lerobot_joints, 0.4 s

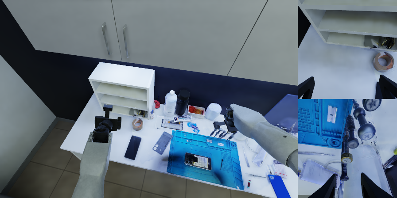R joints -35 -40 56 56 45 -19 67, 602 -461 156, 1 -34 -94, 100 -1 1, 35. L joints -5 8 0 -98 0 40 0, 603 283 285, 79 7 -60, -1 -99 -13, 89. Torso joints -30. Base. Camera 157 61 1002, 64 0 -77, 0 -100 0
{"right_j1.pos": -35.2, "right_j2.pos": -40.2, "right_j3.pos": 55.9, "right_j4.pos": 56.0, "right_j5.pos": 44.6, "right_j6.pos": -18.6, "right_j7.pos": 67.0, "right_grip.pos": 38, "left_j1.pos": -5.2, "left_j2.pos": 7.9, "left_j3.pos": 0.2, "left_j4.pos": -97.8, "left_j5.pos": 0.0, "left_j6.pos": 40.2, "left_j7.pos": 0.3, "left_grip.pos": 99, "t1.pos": -30.0, "forward.pos": 0.0, "left.pos": 0.0, "turn_left.pos": 0.0}

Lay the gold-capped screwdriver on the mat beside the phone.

{"right_j1.pos": -35.1, "right_j2.pos": -37.4, "right_j3.pos": 56.2, "right_j4.pos": 51.3, "right_j5.pos": 44.6, "right_j6.pos": -17.4, "right_j7.pos": 64.3, "right_grip.pos": 40, "left_j1.pos": -5.2, "left_j2.pos": 7.9, "left_j3.pos": 0.2, "left_j4.pos": -97.8, "left_j5.pos": 0.0, "left_j6.pos": 40.2, "left_j7.pos": 0.3, "left_grip.pos": 99, "t1.pos": -30.0, "forward.pos": 0.0, "left.pos": 0.0, "turn_left.pos": 0.0}
